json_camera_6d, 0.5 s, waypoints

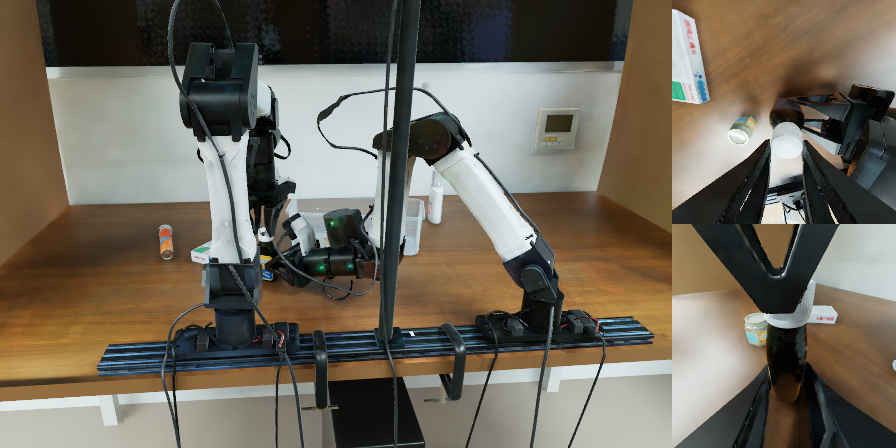R -132 84 1058, -89 7 46, 41 -34 85, 31. L -144 8 1032, 1 92 39, 94 13 -33, 28. Camera 511, 0 -93 -37
{"right": {"position": [-0.132, 0.084, 1.058], "rotation": [-0.215, -0.939, -0.267, 0.411, -0.336, 0.848], "gripper": 0.031}, "left": {"position": [-0.144, 0.008, 1.032], "rotation": [0.353, -0.368, 0.860, 0.936, 0.127, -0.330], "gripper": 0.028}}

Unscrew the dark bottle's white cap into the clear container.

{"right": {"position": [-0.131, 0.086, 1.057], "rotation": [-0.228, -0.937, -0.265, 0.406, -0.339, 0.849], "gripper": 0.000}, "left": {"position": [-0.145, 0.009, 1.031], "rotation": [-0.727, -0.257, 0.636, 0.686, -0.287, 0.668], "gripper": 0.000}}
